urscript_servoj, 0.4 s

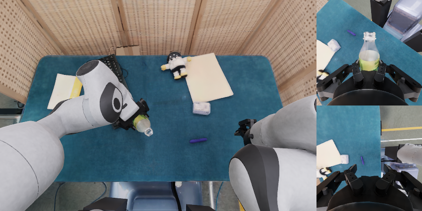R joints 0 -40 0 -154 0 113 45, 328 -247 304, -2 -1 -100, -100 -2 2, 85. L joints 15 0 -26 -139 -30 129 100, 428 94 169, -17 -36 -92, -73 68 -13, 56. Camera 241 4 854, 36 3 -93, 8 -100 0
servoj([0.0062, -0.6947, 0.0071, -2.6809, -0.0028, 1.9659, 0.7809]) # right
rq_move(0) # right
servoj([0.2582, -0.0018, -0.4485, -2.4337, -0.5270, 2.2533, 1.7418]) # left
rq_move(88) # left

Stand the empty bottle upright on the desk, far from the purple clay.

servoj([0.3520, -0.0468, -0.3295, -2.4631, -0.5988, 2.0387, 1.9185]) # left
rq_move(208) # left
